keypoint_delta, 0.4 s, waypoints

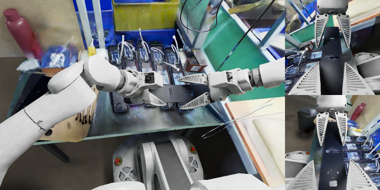R 198 546 387, -69 70 22, -8 -37 93, 103. L 114 545 383, 64 69 33, 7 37 -92, 73. Camera 706, 6 82 56, 100 -7 0

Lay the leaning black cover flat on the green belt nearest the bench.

R498501502490472565501523434 L500500501497485537503515462
